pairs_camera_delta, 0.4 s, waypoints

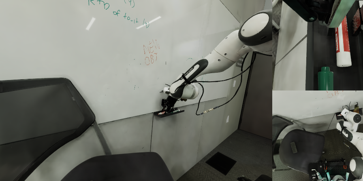R 228 174 894, -31 81 50, -49 -59 65, 30. Camera 408, 6 -99 -15

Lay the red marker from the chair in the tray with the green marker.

position x=+13 y=-30 z=-21 rotation rx=-0.1 ry=-0.4 rz=-0.1 grip=+32
